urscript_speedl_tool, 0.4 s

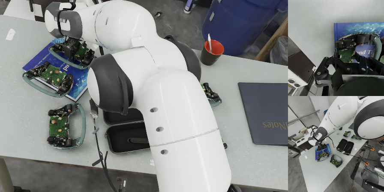R -107 845 730, -8 100 1, -48 -3 -88, 68. Camera 888, 15 82 55, 98 -18 0

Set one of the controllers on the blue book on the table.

speedl(in_tool([0.041, -0.040, -0.111, 0.00, 0.00, 0.00]), a=5)
rq_move(168)
